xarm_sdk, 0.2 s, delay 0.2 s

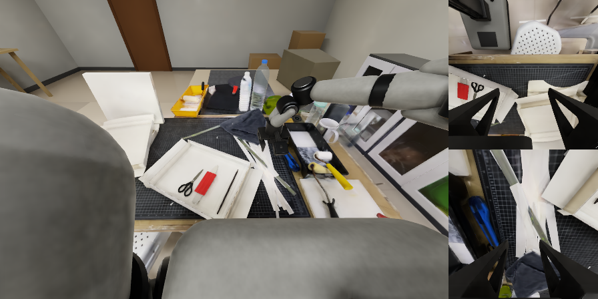R 474 -129 75, 1 -8 -100, -2 100 -9, 55. L 226 408 155, 1 0 -100, 0 100 0, 89. Base. Camera 64 61 488, 70 0 -71, 0 -100 0
right.set_servo_cartesian([473.9, -128.9, 74.7, -175.1, 0.3, -178.8])
right.set_gripper_position(521)
left.set_servo_cartesian([225.7, 407.7, 154.9, -179.9, 0.6, -179.8])
left.set_gripper_position(842)
base.move(0.0, 0.0, 0.0)

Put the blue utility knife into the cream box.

right.set_servo_cartesian([491.2, -167.9, 75.1, -174.6, 0.3, -175.2])
right.set_gripper_position(537)
left.set_servo_cartesian([225.8, 407.5, 154.7, -179.8, 0.6, -179.9])
